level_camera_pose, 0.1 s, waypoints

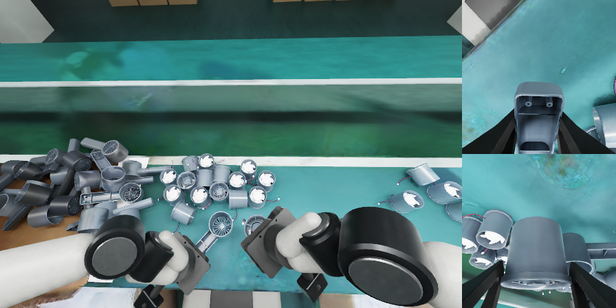R 54 428 46, -22 94 27, -75 1 -66, 60. L -110 508 -3, 4 100 8, -76 -2 65, 33. Camera 581, -3 87 50, 100 3 0
R513607261478594527425501434060 L473627249504600508424498565033

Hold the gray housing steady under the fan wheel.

R513607261478594527425501434045 L476628249505600506431499573020
